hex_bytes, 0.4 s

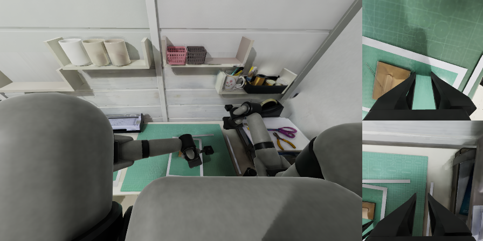R 290 533 466, -3 93 37, 100 0 8, 25. L 88 628 280, 26 96 7, 25 0 -97, 34. Base. Camera 646, 1 72 70, 100 -1 0

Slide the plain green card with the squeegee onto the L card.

800800800800800800B855AC77E7587E28057FC9FB800800800
